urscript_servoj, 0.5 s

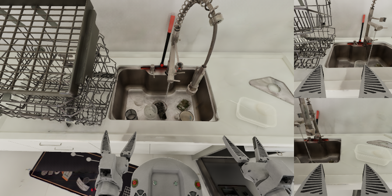R joints -129 4 7 -162 4 -17 6, 328 -261 321, 92 -1 -40, -1 -100 -1, 119. L joints 128 -2 -9 -163 -5 18 -6, 338 260 333, 93 -1 -38, -2 -100 -1, 119. Camera 171 135 931, 51 2 -86, 2 -100 -1
servoj([-2.2472, 0.0742, 0.1263, -2.8353, 0.0751, -0.2987, 0.1045]) # right
rq_move(2) # right
servoj([2.2280, -0.0406, -0.1583, -2.8467, -0.0940, 0.3065, -0.1012]) # left
rq_move(2) # left

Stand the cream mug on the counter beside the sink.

servoj([-1.8783, -0.1022, 0.2086, -2.7867, 0.0807, -0.6494, 0.2237]) # right
rq_move(19) # right
